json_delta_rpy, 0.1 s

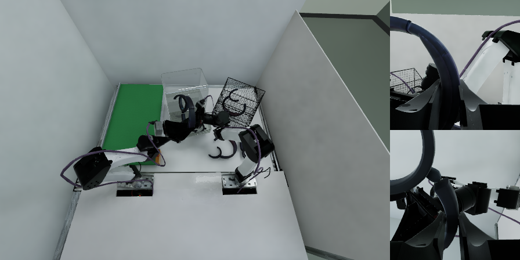R 239 17 297, 4 98 21, 2 20 -98, 14. L 167 -8 376, 21 -78 59, -97 -22 6, 16. Camera -164 1 964, 47 -4 -88, -2 -100 4

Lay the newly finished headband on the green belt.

{"right": {"position": {"x": -0.2, "y": 0.4, "z": 0.4}, "grip": 0.00}, "left": {"position": {"x": 0.2, "y": 0.0, "z": 1.2}, "rotation": {"roll": 0.0, "pitch": -0.4, "yaw": 0.2}, "grip": 0.00}}
